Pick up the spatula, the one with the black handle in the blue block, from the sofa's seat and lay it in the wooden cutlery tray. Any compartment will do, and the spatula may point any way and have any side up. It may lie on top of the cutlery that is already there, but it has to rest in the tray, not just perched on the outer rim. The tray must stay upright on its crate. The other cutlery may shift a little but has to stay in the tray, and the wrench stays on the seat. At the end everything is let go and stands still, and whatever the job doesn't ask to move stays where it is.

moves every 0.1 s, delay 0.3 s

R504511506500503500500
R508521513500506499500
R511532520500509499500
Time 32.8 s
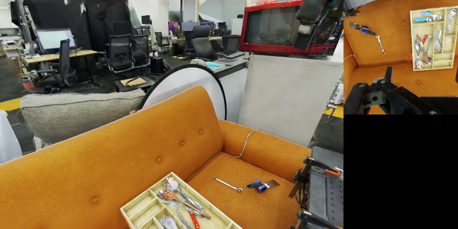C528 R564512338495599510418502442087e680460290

R513537526500512499500
R515539530500514499500
R512528523501511500500
R512527524501511500500
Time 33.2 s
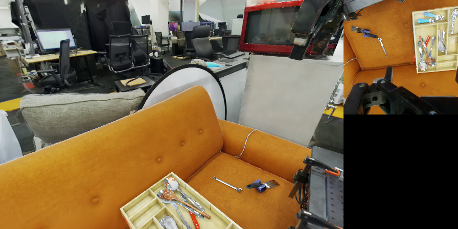C528 R566519340497600509416503446087e680460290

R512529525501513499500
R514533528501515499500
R511527524501512499500
R510529525501513499500
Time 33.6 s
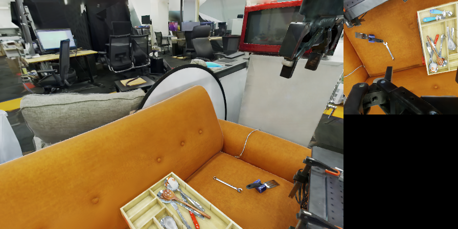C528 R570529347500600508410504456087e678460289

R510530527501514498500
R512535530501516497500
R509527525501513498500
R509529526501514497500
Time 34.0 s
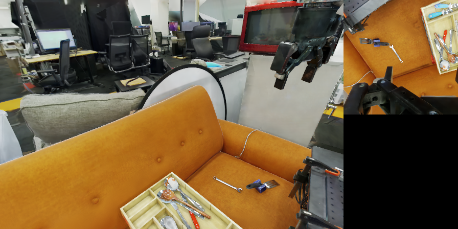C528 R573538352502600508406504467087e676460288

R509531527501516497500
R510534529501517497500
R511538531501518496500
R511540532501519496500
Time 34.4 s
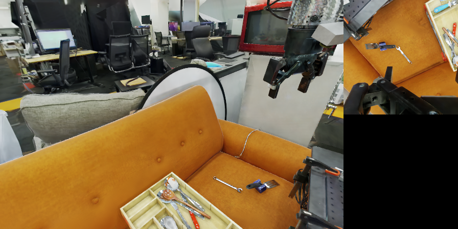C528 R576547359505600506402506480087e672458289

R510538530501518496500
R510538530500519496500
R510539530500519496500
R509536528500518496500
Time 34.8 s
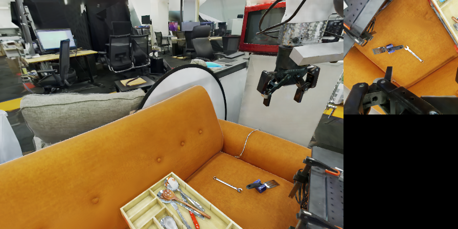C528 R580557367508600505400509498087e665455292

R509538528500518496500
R509539529500519496500
R508536527500518496500
R508538527499519496500
